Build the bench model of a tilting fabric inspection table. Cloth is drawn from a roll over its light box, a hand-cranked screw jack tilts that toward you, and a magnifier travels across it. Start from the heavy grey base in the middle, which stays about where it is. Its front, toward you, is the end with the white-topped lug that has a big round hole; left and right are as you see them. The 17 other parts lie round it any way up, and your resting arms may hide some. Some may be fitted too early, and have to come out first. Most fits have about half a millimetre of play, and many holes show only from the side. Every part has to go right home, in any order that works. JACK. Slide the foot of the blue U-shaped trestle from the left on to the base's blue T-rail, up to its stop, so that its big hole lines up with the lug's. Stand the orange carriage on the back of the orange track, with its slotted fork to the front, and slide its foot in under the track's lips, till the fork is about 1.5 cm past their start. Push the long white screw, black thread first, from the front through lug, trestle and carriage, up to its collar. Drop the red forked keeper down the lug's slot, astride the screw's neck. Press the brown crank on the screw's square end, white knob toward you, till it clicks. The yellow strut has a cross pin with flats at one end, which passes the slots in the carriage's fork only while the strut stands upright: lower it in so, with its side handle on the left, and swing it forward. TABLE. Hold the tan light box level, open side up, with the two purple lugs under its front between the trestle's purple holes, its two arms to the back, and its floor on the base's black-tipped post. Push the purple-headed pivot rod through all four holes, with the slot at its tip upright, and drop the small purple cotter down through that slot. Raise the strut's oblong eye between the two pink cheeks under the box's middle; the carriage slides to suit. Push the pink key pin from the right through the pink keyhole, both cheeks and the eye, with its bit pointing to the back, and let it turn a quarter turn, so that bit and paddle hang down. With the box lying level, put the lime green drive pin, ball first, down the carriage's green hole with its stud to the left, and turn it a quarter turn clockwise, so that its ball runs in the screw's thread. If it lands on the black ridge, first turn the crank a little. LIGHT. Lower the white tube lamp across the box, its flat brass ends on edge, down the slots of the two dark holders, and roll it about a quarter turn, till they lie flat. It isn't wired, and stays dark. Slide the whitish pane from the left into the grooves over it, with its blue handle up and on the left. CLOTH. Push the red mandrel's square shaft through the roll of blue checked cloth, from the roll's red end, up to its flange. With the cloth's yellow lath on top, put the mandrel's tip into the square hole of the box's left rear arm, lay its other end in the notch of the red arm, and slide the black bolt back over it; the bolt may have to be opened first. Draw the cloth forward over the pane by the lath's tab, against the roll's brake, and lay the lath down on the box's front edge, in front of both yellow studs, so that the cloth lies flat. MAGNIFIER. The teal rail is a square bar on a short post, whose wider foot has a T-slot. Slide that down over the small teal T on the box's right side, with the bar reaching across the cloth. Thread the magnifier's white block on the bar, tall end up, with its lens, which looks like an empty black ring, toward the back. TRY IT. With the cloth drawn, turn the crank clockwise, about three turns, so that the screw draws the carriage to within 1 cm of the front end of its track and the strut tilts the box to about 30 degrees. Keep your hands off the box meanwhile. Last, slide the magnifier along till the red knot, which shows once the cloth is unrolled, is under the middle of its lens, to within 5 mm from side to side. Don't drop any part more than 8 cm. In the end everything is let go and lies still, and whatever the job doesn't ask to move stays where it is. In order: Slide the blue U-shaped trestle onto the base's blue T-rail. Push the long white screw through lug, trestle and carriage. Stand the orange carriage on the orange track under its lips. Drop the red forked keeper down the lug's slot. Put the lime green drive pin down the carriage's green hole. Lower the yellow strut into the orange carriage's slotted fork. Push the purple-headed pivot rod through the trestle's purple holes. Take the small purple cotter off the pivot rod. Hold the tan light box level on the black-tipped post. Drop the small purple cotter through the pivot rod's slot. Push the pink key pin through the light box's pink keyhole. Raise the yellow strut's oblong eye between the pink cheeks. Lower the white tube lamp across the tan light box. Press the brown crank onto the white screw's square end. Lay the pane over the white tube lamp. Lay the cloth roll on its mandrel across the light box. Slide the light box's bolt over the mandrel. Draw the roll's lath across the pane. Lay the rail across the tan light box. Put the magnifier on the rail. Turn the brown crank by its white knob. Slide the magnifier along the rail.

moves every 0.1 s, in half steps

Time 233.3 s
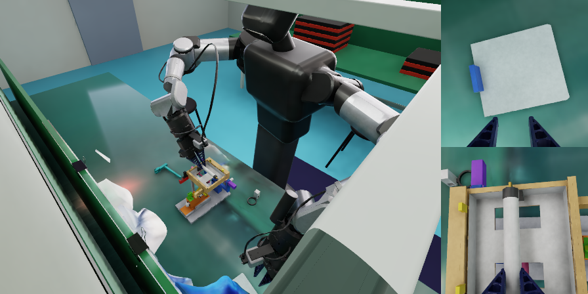C540 R484672421546583469428514432013e463587501 L528696322458586472463512592029e605591353

L498506432515474498500
L497504448512480500500
L497510460507486500500
L497518472506492499500
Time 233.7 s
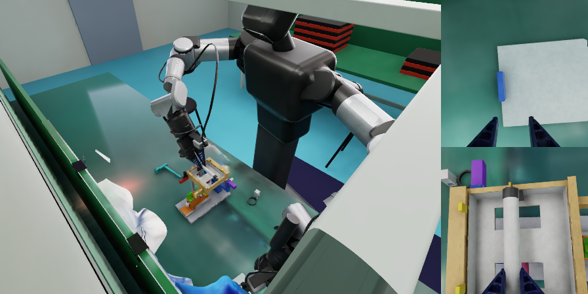C540 R484672421546583469428514432013e463587501 L527698312463590476450503587029e599595352

L494516480503494499500
L496512481503494499500
L496510488
L497506486500496500500
